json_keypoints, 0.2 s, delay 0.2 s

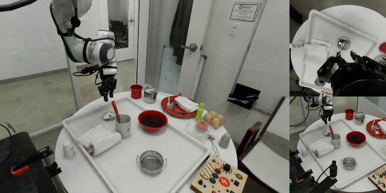R 577 276 145, -2 1 -100, 94 35 -2, 41. Camera 166 -363 588, 64 58 -50, 69 -72 5
{"arm": {"points": [579.5, 275.7, 265.1, 548.5, 265.7, 145.6, 606.1, 287.1, 144.7]}}

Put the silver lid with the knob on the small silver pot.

{"arm": {"points": [586.6, 277.6, 228.0, 557.5, 266.6, 108.0, 615.8, 287.4, 107.9]}}
